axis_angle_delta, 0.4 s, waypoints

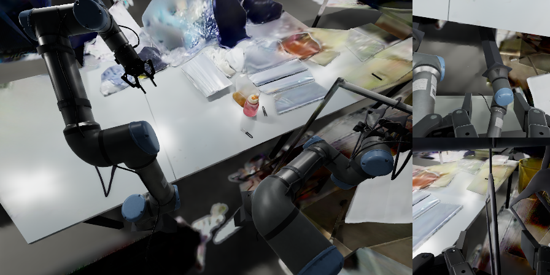R 198 -759 442, 67 -65 -37, -70 -72 0, 60. L 410 181 554, -41 -41 -81, 56 -82 13, 48. Camera -181 -19 1086, 52 -3 -85, -8 -100 -1

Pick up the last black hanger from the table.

right position: -1.4 1.4 2.2; rotation: 0.02 -1.00 -0.04 0.1; gripper: 6.0
left gripper: 4.8
